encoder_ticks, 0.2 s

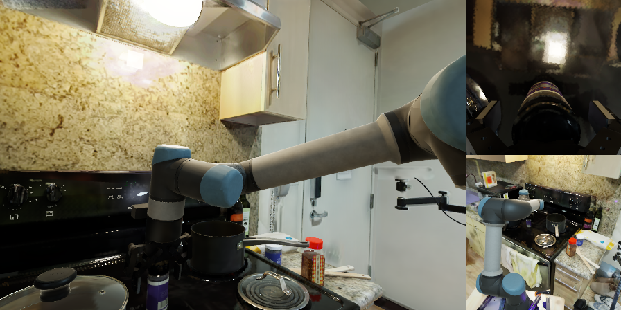R joints -155 -63 81 -115 -93 20, 577 408 121, 14 1 -99, 9 -100 0, 85. Camera 61 598 400, 80 -59 2, -59 -80 4
289,1328,2971,737,989,2276,85

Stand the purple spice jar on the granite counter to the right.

289,1326,2968,742,990,2276,85
